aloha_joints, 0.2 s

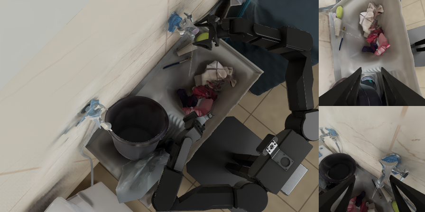R joints -107 38 76 -77 -97 -6 51, 610 -152 667, 73 54 -42, 58 -81 -2, 82. L joints 89 -43 -85 112 70 -30 -57, 389 62 378, 22 -49 -84, -92 17 -34, 46. Camera 414 296 1615, 12 -13 -99, -75 -66 -1
[1.549, -0.749, -1.486, 1.956, 1.222, -0.529, -0.986, 0.46, -1.868, 0.671, 1.334, -1.343, -1.690, -0.101, 0.896, 0.82]

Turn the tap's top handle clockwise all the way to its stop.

[1.549, -0.749, -1.486, 1.956, 1.222, -0.529, -0.986, 0.46, -1.874, 0.661, 1.332, -1.360, -1.693, -0.091, 0.901, 0.82]
